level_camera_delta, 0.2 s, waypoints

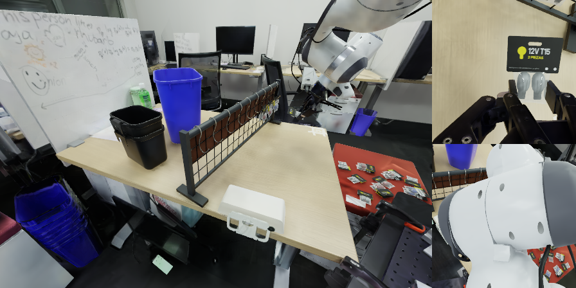R 383 318 735, -24 89 38, 36 -28 89, 38. Camera 460, -1 54 84, 100 1 0

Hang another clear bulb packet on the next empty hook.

R417481456494513530488
